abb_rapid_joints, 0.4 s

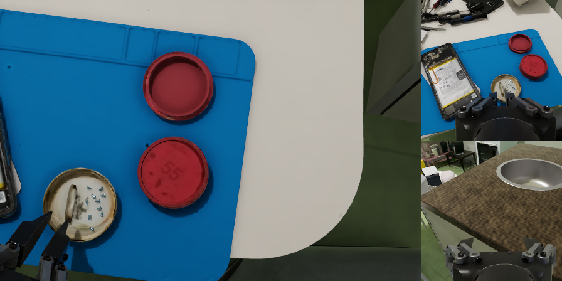R joints -132 50 110 123 51 -36 -55, 296 -441 236, 74 32 -59, 40 -92 0, 90. L joints 145 -61 -69 -142 -31 29 15, 191 312 30, 56 -19 -81, -32 -95 0, 14. Camera 167 188 715, 13 1 -99, 2 -100 -1
T_ROB_R: MoveAbsJ [-132.0,50.2,109.8,122.9,51.0,-35.8,-55.1], vmax, fine, tool0;
T_ROB_R: g_MoveTo 89.8;
T_ROB_L: MoveAbsJ [145.0,-60.9,-69.2,-141.6,-31.3,28.8,15.1], vmax, fine, tool0;
T_ROB_L: g_MoveTo 13.7;

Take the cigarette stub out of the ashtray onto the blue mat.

T_ROB_L: MoveAbsJ [140.9,-60.7,-62.7,-142.4,-33.0,32.3,6.3], vmax, fine, tool0;
T_ROB_L: g_MoveTo 12.8;
